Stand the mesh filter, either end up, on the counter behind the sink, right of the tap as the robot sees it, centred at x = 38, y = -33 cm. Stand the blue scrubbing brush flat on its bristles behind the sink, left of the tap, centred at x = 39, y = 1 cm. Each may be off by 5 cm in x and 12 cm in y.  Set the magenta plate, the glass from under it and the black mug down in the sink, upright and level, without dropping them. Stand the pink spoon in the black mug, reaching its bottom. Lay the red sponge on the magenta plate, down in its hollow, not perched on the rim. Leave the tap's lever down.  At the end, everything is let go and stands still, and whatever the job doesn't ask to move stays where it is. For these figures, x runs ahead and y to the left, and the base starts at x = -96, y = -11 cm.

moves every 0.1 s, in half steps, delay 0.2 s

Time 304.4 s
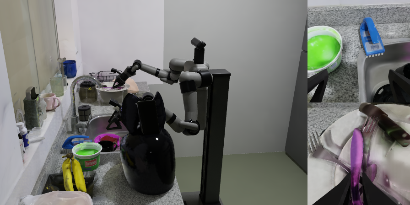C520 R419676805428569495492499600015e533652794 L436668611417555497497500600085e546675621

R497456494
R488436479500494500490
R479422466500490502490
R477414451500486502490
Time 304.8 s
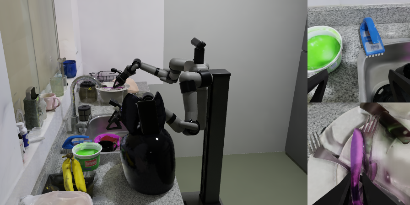C520 R420674804431572494492500600015e531651794 L436668611417555497497500600085e546675621

R476414441500482500490
R481430450500484500490
R485442468500490502490
R493464489
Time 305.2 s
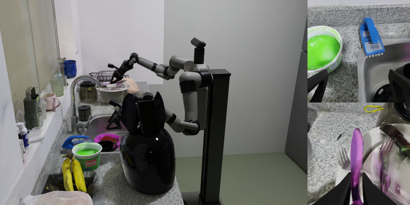C520 R416663794433573488483500598015e526644795 L436668611417555497497500600085e546675621

R498482496e501482506
R500488502
R498486504
R496482504
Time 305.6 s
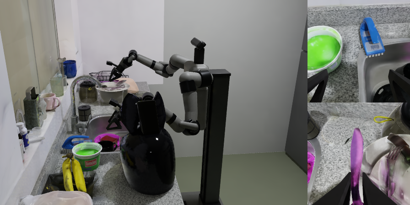C520 R415659790434574485479501598015e524640795 L436668611417555497497500600085e546675621

R496482504
R496486502
R498490502
R498492502
R498494500
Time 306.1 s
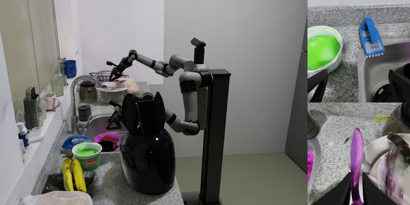C520 R415658791434574485479501598015e524639796 L436668611417555497497500600085e546675621

R500496500
hold
hold
hold
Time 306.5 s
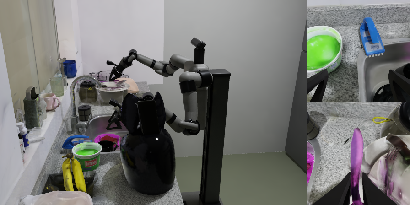C520 R415658791433573486479501598015e524639796 L436668611417555497497500600085e546675621

hold
R501500486504494500490
R501500474508490503490
R503504448516480504490
R507512432520472502490
R507508454514480499490
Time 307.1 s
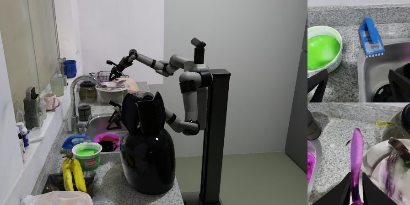C520 R415657787432572485475496597015e525638796 L436668611417555497497500600085e546675621

R506504458514482501490
R506506442520476502490
R505506446514480501490
R503498454514482501490
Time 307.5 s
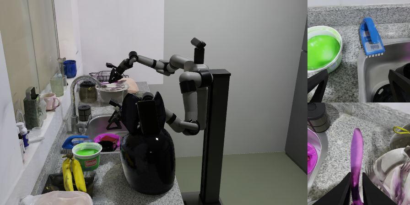C520 R416660775435574483459484590015e526636798 L436668612417555498497500600085e545675621

R502496444520476504490e494468503
R506496444514478503490
R503494454516480504490
R502498444520476504490
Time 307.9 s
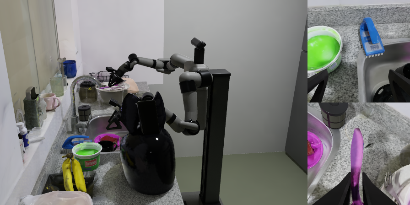C520 R417662765436575482448476582015e525632798 L436668612417555498497500600085e545675621

R506498444512478501490
R501492448514480503490
R502496438520474504490
R506496440512478503490
